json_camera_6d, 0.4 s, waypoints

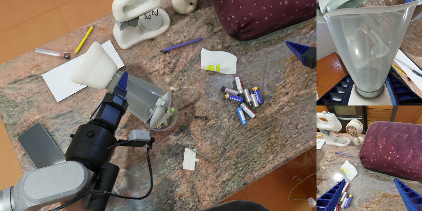R 338 -172 736, -50 -45 74, 79 -59 17, 103. L -90 -55 768, 28 -73 62, -47 46 76, 61. Camera 886, 0 -26 -97
{"right": {"position": [0.338, -0.172, 0.736], "rotation": [-0.357, -0.672, -0.649, 0.792, -0.586, 0.173], "gripper": 0.103}, "left": {"position": [-0.090, -0.055, 0.768], "rotation": [0.837, 0.504, 0.213, -0.467, 0.456, 0.758], "gripper": 0.061}}

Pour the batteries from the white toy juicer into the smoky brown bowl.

{"right": {"position": [0.338, -0.172, 0.736], "rotation": [-0.357, -0.672, -0.649, 0.792, -0.586, 0.173], "gripper": 0.103}, "left": {"position": [-0.126, -0.074, 0.774], "rotation": [0.890, 0.451, -0.065, -0.240, 0.584, 0.776], "gripper": 0.020}}
